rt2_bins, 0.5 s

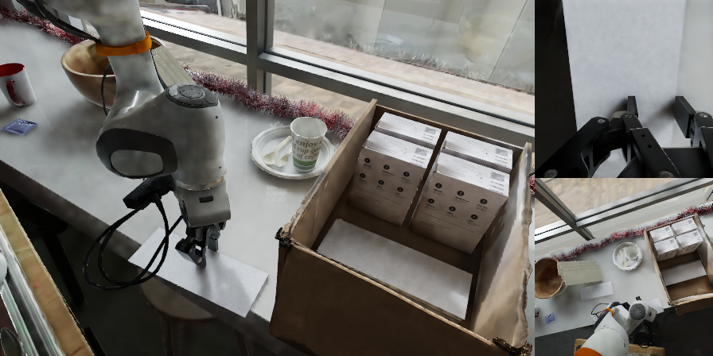R 347 -165 14, -5 -1 -100, 93 36 -5, 40. Camera 134 -542 603, 52 53 -68, 73 -69 2

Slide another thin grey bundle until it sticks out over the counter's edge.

0 128 128 130 128 128 128 135
